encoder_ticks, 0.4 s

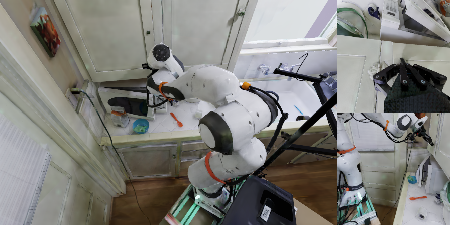R joints -26 -14 5 -130 -21 161 31, 598 -229 433, 60 -39 -70, 56 83 1, 0. Camera -25 336 1051, 41 -47 -78, -75 -66 0
1747,1892,2110,567,1806,3885,2400,0

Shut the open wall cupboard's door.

1753,1908,2106,575,1817,3883,2381,0
